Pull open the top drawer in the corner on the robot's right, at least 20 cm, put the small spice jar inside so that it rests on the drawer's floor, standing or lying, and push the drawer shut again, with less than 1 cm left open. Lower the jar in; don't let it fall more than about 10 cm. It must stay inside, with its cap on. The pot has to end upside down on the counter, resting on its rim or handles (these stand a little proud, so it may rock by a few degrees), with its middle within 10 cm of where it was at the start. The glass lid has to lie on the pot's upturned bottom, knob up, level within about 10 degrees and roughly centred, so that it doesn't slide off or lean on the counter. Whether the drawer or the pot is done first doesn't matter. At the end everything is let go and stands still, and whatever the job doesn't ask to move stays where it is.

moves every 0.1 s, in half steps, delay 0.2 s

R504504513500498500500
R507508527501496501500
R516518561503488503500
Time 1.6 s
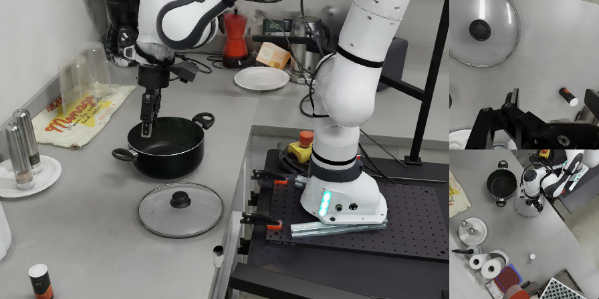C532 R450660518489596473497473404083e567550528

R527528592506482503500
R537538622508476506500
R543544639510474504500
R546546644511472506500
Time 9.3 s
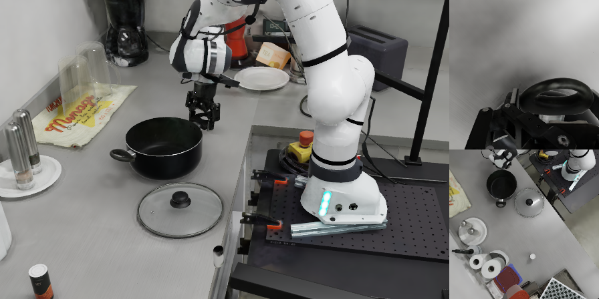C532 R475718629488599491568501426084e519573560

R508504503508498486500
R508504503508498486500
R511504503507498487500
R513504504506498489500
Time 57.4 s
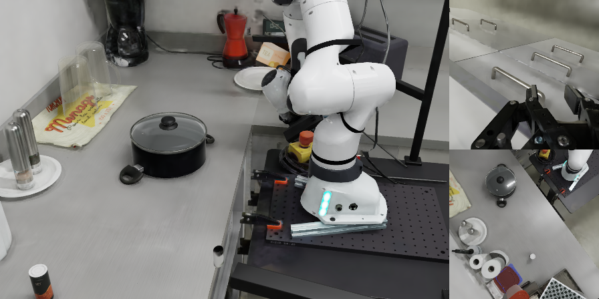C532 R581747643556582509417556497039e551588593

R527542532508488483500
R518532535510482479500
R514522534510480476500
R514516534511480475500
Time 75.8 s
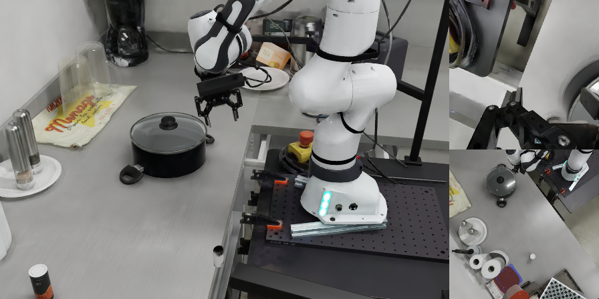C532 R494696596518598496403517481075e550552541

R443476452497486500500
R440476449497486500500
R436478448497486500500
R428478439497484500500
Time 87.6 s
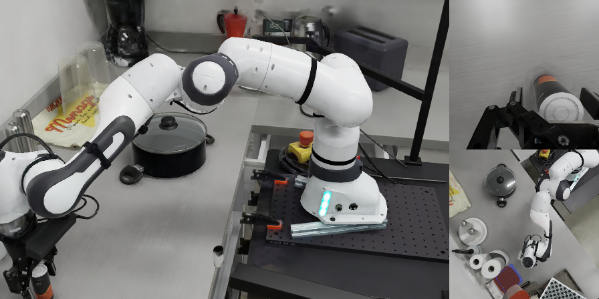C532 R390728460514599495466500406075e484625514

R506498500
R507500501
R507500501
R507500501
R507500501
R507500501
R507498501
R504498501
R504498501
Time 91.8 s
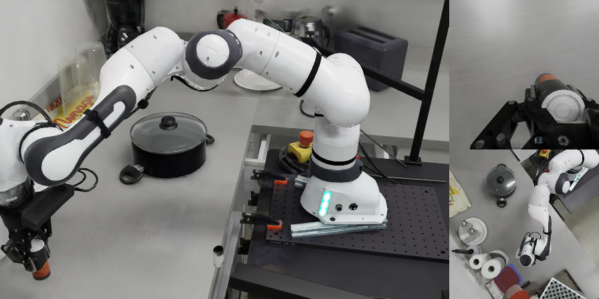C532 R391710466514599494462499407041e486611522

R555484561500512503490
R551484554499512504490
R547478552499512504490
R545470559497512506490
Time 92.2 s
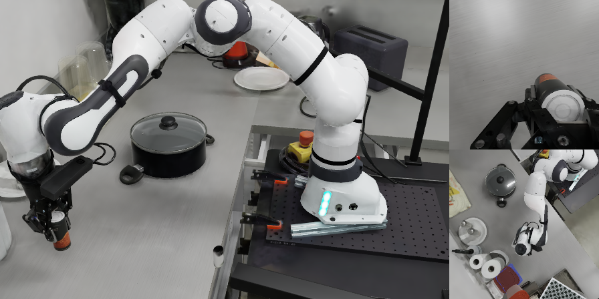C532 R399704480516599494457502410041e490598534

R533468547497510506490
R531466551496510507490
R533466552496512507490
R535464558496512507490
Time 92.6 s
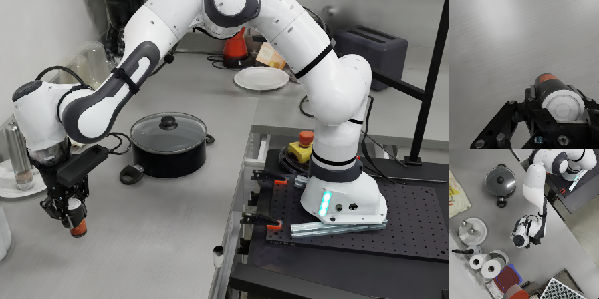C532 R407703492517598494452503413041e497589542

R526468545497510508490
R526466548497510508490
R527464549497510508490
R528460557497510508490
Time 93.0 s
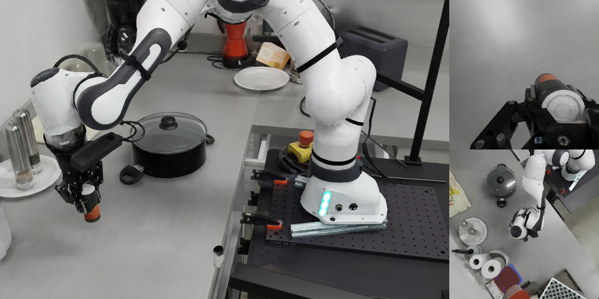C532 R414701503517598493446503416041e503583548

R518462544497508508490
R520462548497508511490
R520460548496506510490
R523458557496506510490
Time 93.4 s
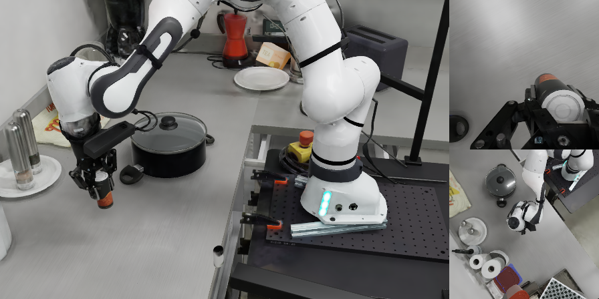C532 R420698513517598492440504420041e510577551

R514462545497504511490
R513460549497504511490
R514460551497506511490
R519456558497506511490
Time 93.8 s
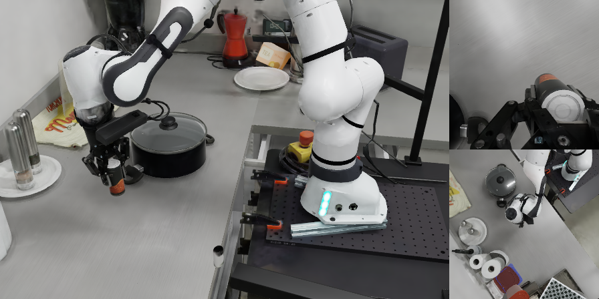C532 R426696524517598491436504424041e517571554

R510460547497504511490
R510460549499504513490
R511460551499504513490
R514458559499506513490
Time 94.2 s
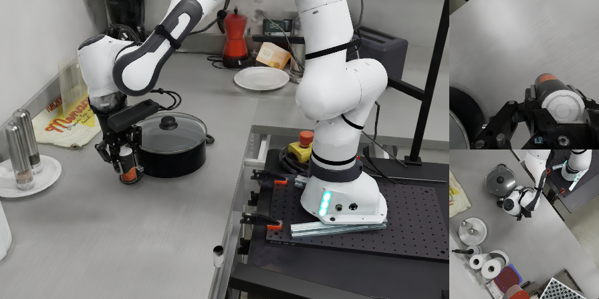C532 R432693534517598490431504428041e524567554

R506460548499502513490
R507460552501504513490
R509462554501504513490
R514460559501506513490
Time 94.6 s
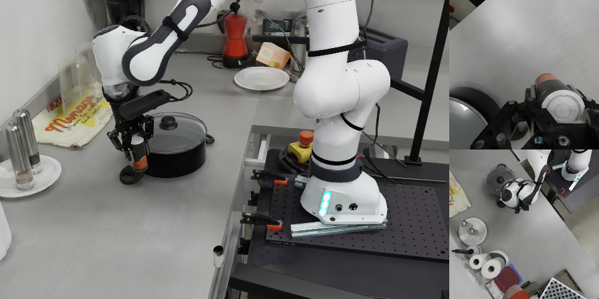C532 R439691544516598488427504432041e530563553

R507464549501504513490
R509464554501504513490
R509464557501504513490
R513464564501506513490
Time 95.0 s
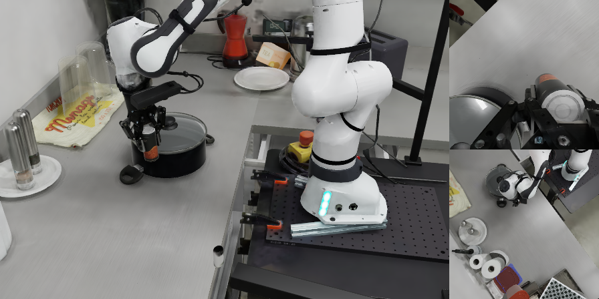C532 R445689554515598487423504437041e536559551

R503466554503504514490
R506468557504504513490
R509468559504504513490
R514468568504506513490
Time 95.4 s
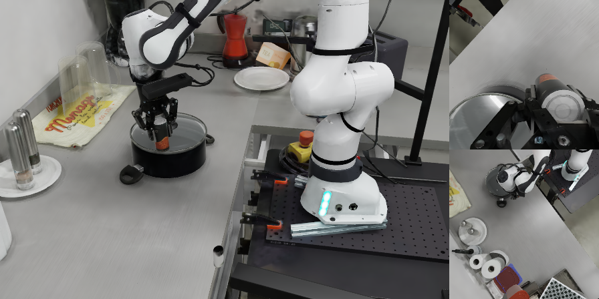C532 R452688563514598485418503442041e540557549

R504470558504504513490
R506472562504504513490
R507472564506506511490
R514474571506508511490
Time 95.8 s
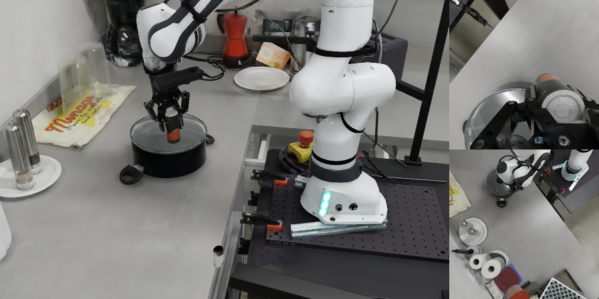C532 R459686572513598484415503448041e544555546

R506474559506504511490
R509476562504504513490
R509476565506506511490
R516478575506508511490
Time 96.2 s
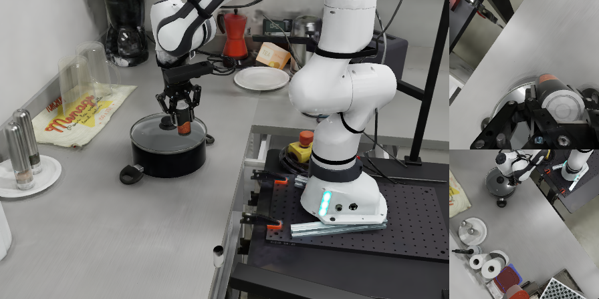C532 R467686582512598484411503455041e546554544

R506478562506504511490
R509480565506506511490
R509480568506506511490
R517480576506508511490
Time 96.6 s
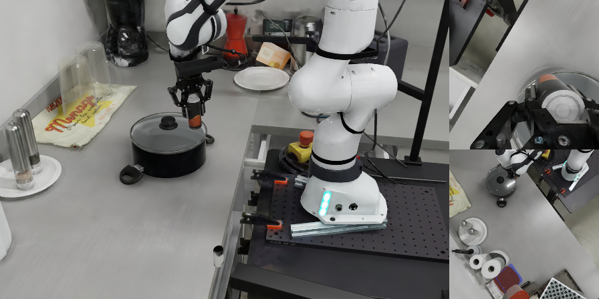C532 R474685591510598483407503462041e548554544

R506480565506504511490
R509482568506506511490
R507482569507506510490
R509482571507506510490
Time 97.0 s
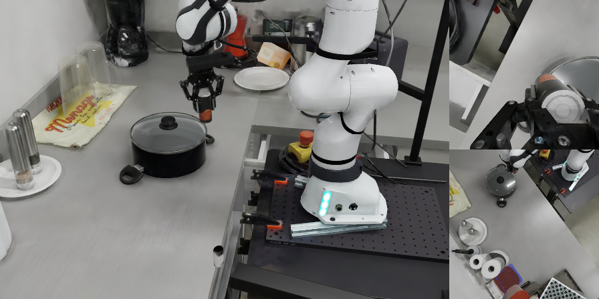C532 R482685600509598482405503470041e550553545

R507482569506504508490
R500482565506502508490
R490480558506500508490
R482480552506498508490
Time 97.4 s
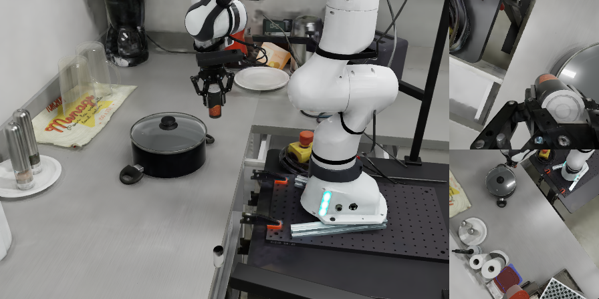C532 R489686608507598482403503478041e551553546

R476480547506496508490
R473482544506494508490
R472482542506494508490
R470484541506494508490
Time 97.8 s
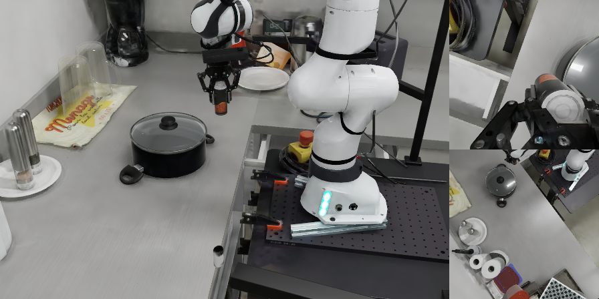C532 R493685612506598482402503482041e552553547

R472484542506492508490
R470484541506492508490
R468486538506492508490
R463486534506490508490
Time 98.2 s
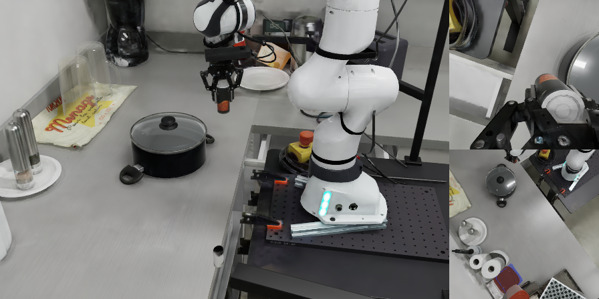C532 R495685614505598482401503484041e552553547

R460486531504490507490
R459486530504490507490
R459486530504490507490
R458486528504490507490
R462490524504490507490
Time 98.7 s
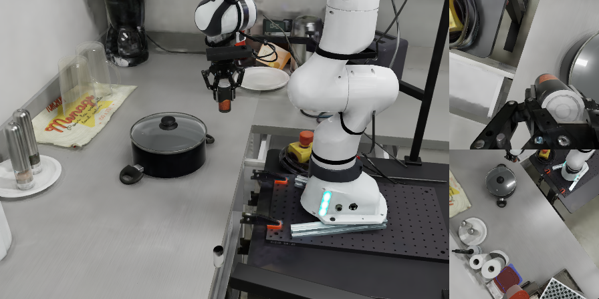C532 R496685615505598482401502485041e553553547

R472496514504492504490
R484500507
R494502503
hold
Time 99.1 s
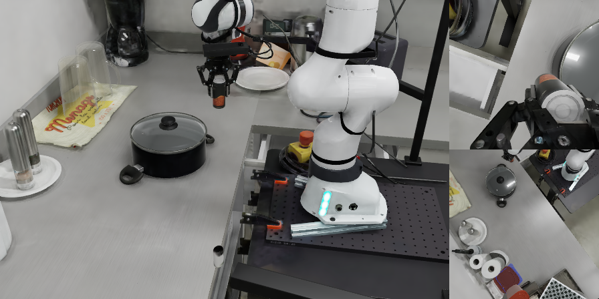C532 R491683619502599484402499481041e552554549

hold
R504500499
R504498499
R503498497
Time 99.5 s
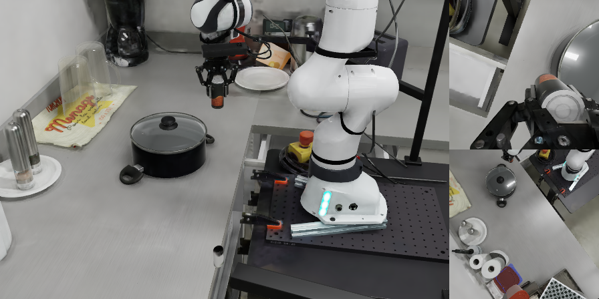C532 R490683619503599485402499480041e552554550

R503498497
R503498497
R503500497
R503498497
R503500497
R503500497
R503500497
R504500499
R504498499
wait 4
R513510510499504499490e503504511
R547534532499510496490e513510535
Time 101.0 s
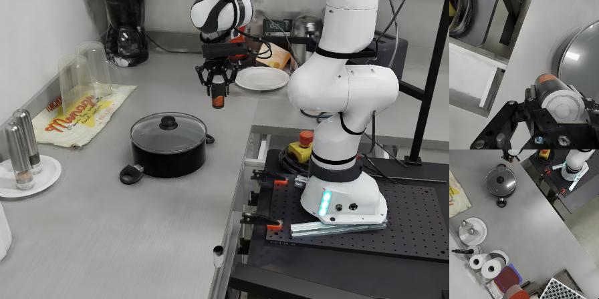C532 R491683619503599485402500480041e552554549

R596570562499520493490e528520568
R644606585499530493490e553536603
R676638590496536496490e584552631
R683652580493540501490e613566641
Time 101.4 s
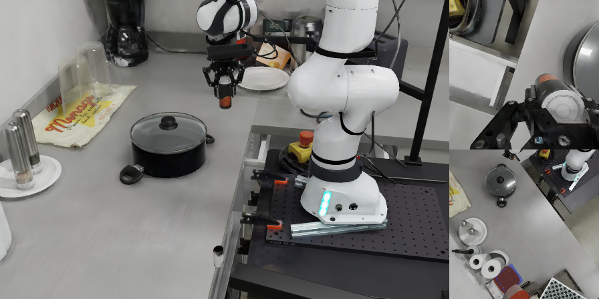C532 R496685622505599487401503484041e553554550

R666650563493540510490e636576633
R634632546494538517490e644578610
R595606532497532520490e635572580
R552572521500524517490e605558554
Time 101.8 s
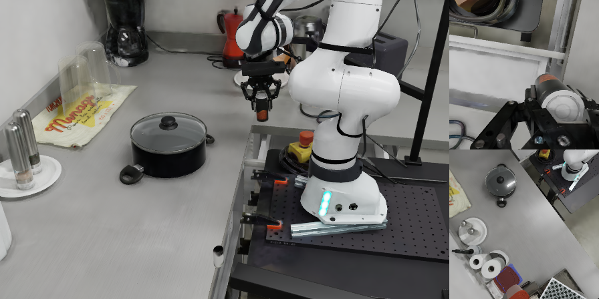C532 R530706635507599486400508505041e567561566

R514540514499514513490e565538531
R489516511500508508490
R480502511500504506490
R483496514
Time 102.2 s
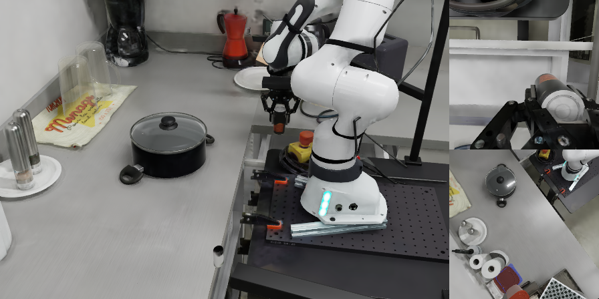C532 R542718636499599484401502516041e582568574

R490498513
R496500513
R499500513
R499502510
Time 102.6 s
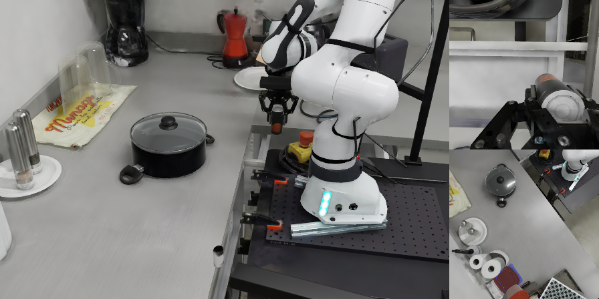C532 R540717636498599485401501517041e582569575

R497504506
R499504501
R499504499
hold
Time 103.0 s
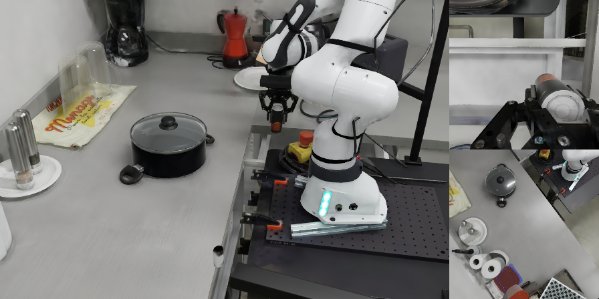C532 R540717638497599485402499518041e583569575

hold
R503498497
R503498497
R503498497
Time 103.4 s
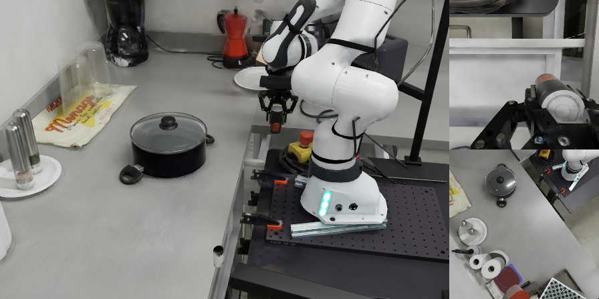C532 R540718638496599485402499518041e584570576

R504498499
R503498500
hold
hold
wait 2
